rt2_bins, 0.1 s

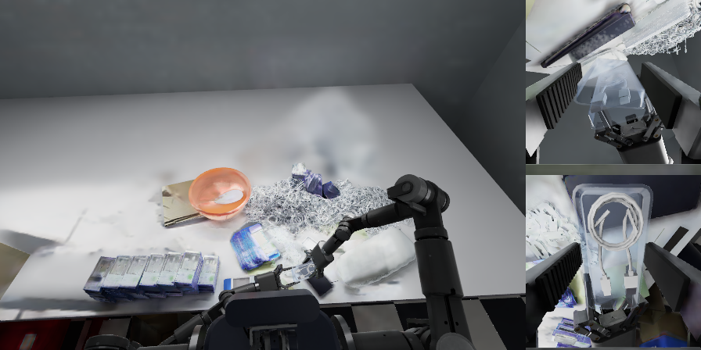R 398 -204 90, 2 27 -96, -96 -27 -10, 62. L 389 -149 66, 32 -92 -24, 88 20 43, 58. Camera -88 20 1280, 67 -3 -74, -6 -100 -1

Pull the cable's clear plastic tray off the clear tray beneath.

0 128 128 128 128 128 128 81 128 128 127 129 123 127 111
